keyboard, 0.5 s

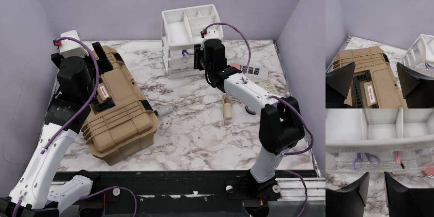R 152 762 668, -16 40 90, 98 1 18, 29. L -232 568 504, -17 8 98, 97 -18 19, 87. Camera 952, 0 87 49, 100 0 0

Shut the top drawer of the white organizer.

R> a3 f1 w15
